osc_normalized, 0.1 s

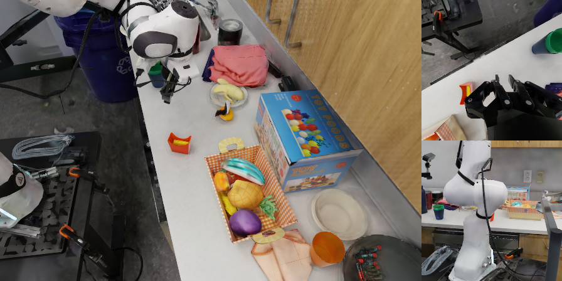R 483 272 126, -22 15 -96, 32 95 7, 33. Camera 539 -469 800, 8 62 -78, 99 -12 0

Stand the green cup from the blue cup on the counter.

[-0.013, 0.089, 0.001, 0.027, 0.051, -0.001, 0.26]
